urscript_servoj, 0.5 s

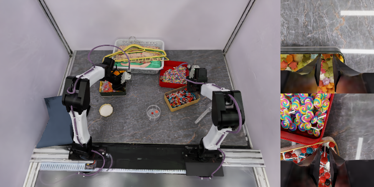R joints 2 100 53 -4 -3 -6, 403 -277 42, 63 10 -77, 16 -99 0, 15. L joints -13 118 84 -42 39 72, 397 136 50, 4 -65 -76, -100 -2 -3, 21. Camera -182 -24 989, 50 5 -87, 3 -100 -4
servoj([0.0351, 1.7535, 0.9237, -0.0616, -0.0581, -0.0974]) # right
rq_move(210) # right
servoj([-0.2201, 2.0637, 1.4613, -0.7321, 0.6763, 1.2607]) # left
rq_move(192) # left

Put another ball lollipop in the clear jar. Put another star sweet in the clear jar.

servoj([0.0353, 1.7377, 0.9211, -0.0646, -0.0575, -0.0970]) # right
rq_move(255) # right
servoj([-0.2221, 2.1223, 1.4838, -0.7316, 0.6665, 1.2605]) # left
rq_move(193) # left
